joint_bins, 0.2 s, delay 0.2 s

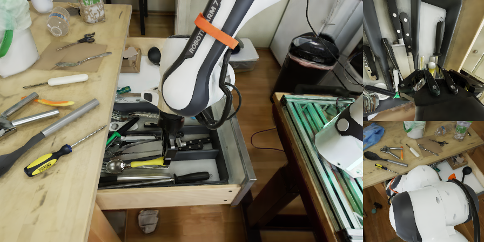R joints -20 33 19 -132 35 163 -48, 517 27 103, 8 33 -94, -19 93 31, 26. Camera 501 367 666, -4 -65 -76, -100 -1 6

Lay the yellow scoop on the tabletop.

128 100 126 121 119 103 129 0
